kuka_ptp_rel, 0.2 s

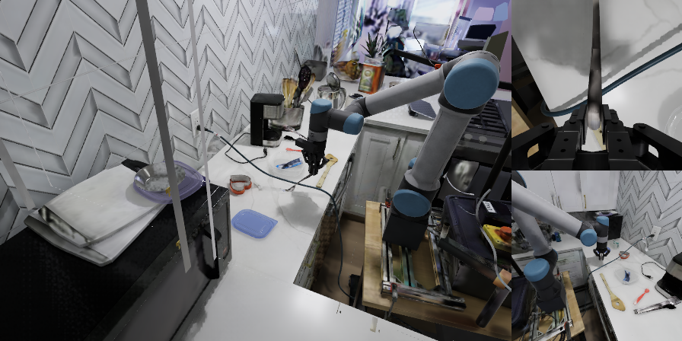R joints -189 -94 128 -123 -89 -77, 405 74 123, -1 2 -100, 92 -39 -2, 13. Camera 159 1153 875, 35 -74 -57, -90 -43 0

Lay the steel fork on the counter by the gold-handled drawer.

PTP_REL {A1 4.62, A2 0.61, A3 2.02, A4 -3.94, A5 2.46, A6 1.51}
GRIP(0.3)
